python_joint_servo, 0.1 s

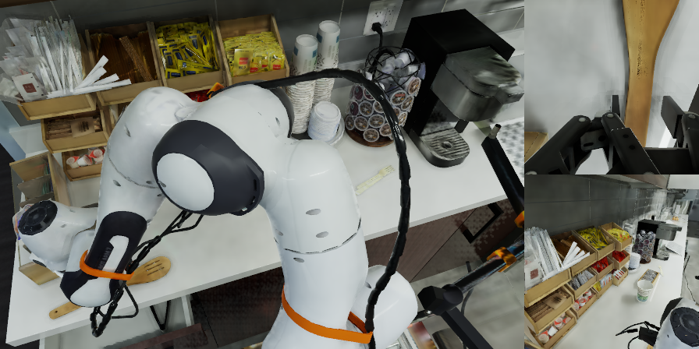R joints 15 29 36 -128 -34 149 -24, 318 430 20, 0 0 -100, -98 -18 0, 44. Camera -100 158 904, 58 -19 -79, -30 -95 1
arm.servo_j([0.262, 0.510, 0.623, -2.241, -0.590, 2.598, -0.422])
arm.gripper.move(0.044)

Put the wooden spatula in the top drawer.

arm.servo_j([0.354, 0.555, 0.608, -2.131, -0.601, 2.477, -0.367])
